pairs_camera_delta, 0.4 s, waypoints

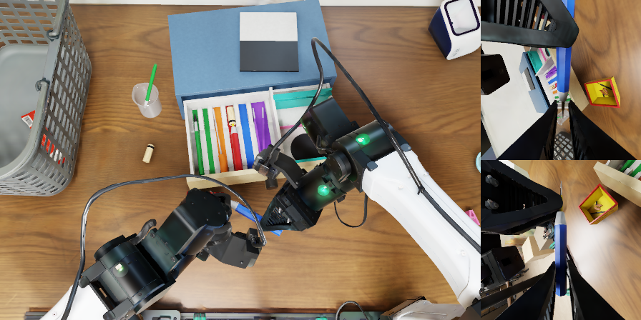R 46 104 705, -68 54 49, 36 -34 87, 15. L -32 71 713, 38 -32 87, -35 82 45, 17. Camera 898, 0 -33 -94

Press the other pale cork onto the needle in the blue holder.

R: position x=+0 y=+0 z=+0 grip=-15 | L: position x=-22 y=+4 z=-19 rotation rx=-4.0 ry=-1.1 rz=-5.4 grip=+22
